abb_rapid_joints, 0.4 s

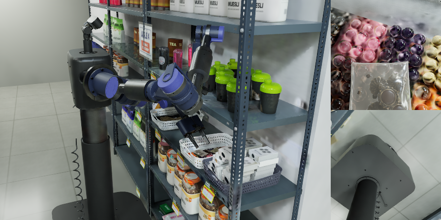R joints 65 9 -24 -110 119 122 97, 281 -543 427, -2 2 -100, -70 -72 -1, 90. L joints 37 101 -28 -60 -38 46 -5, 499 -229 83, 24 -72 -65, -95 -32 1, 80. Camera -294 -1656 876, 35 87 -34, 93 -37 0
T_ROB_R: MoveAbsJ [65.4,8.8,-23.7,-110.3,119.4,122.3,97.2], vmax, fine, tool0;
T_ROB_R: g_MoveTo 89.6;
T_ROB_L: MoveAbsJ [37.2,101.1,-27.6,-60.4,-38.0,45.6,-5.1], vmax, fine, tool0;
T_ROB_L: g_MoveTo 80.0;

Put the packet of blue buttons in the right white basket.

T_ROB_L: MoveAbsJ [39.6,97.6,-28.1,-64.7,-37.6,37.1,-3.7], vmax, fine, tool0;
T_ROB_L: g_MoveTo 90.0;
